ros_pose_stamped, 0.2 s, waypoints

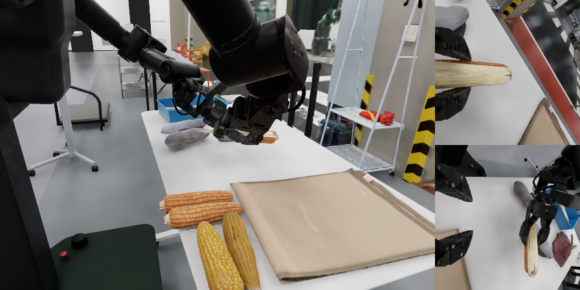R 418 -230 144, -3 73 -68, 94 -20 -26, 53. L 554 -4 58, 79 -16 -59, -43 -84 -34, 42. Camera 189 -874 426, 26 88 -40, 96 -28 0
right_pose: {position: {x: 0.4185, y: -0.2295, z: 0.1435}, orientation: {x: -0.745, y: -0.536, z: -0.218, w: 0.332}}
right_gripper: {position: 0.0530}
left_pose: {position: {x: 0.5538, y: -0.0042, z: 0.0585}, orientation: {x: -0.848, y: 0.278, z: -0.448, w: 0.051}}
left_gripper: {position: 0.0422}

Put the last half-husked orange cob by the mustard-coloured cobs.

right_pose: {position: {x: 0.4178, y: -0.2296, z: 0.1440}, orientation: {x: -0.745, y: -0.537, z: -0.218, w: 0.331}}
right_gripper: {position: 0.0541}
left_pose: {position: {x: 0.4965, y: -0.0484, z: 0.0785}, orientation: {x: -0.709, y: 0.525, z: -0.468, w: -0.056}}
left_gripper: {position: 0.0396}
